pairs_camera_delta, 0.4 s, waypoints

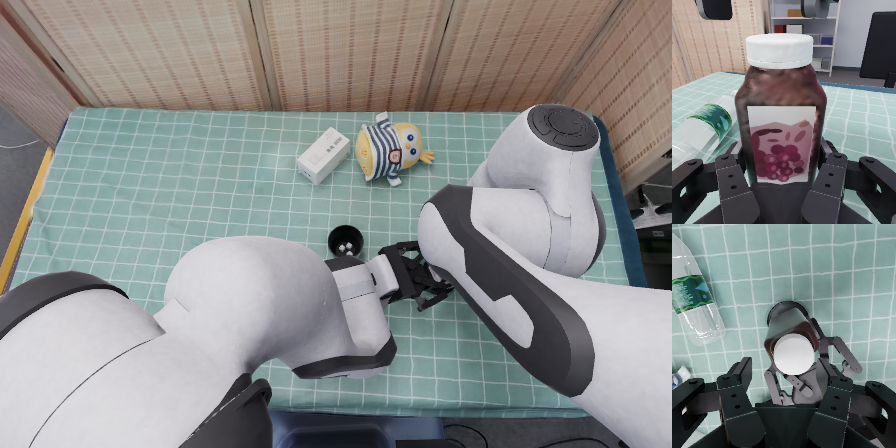R 215 30 697, -3 39 92, -16 91 -39, 58. L 216 84 798, 91 -19 38, 34 87 -36, 56. Camera 865, -1 -38 -92

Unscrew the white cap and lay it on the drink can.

R: position x=+4 y=+7 z=-14 rotation rx=+0.2 ry=+2.6 rz=+0.6 grip=+1 | L: position x=+2 y=+0 z=+4 rotation rx=-0.6 ry=-0.6 rz=+0.0 grip=-40
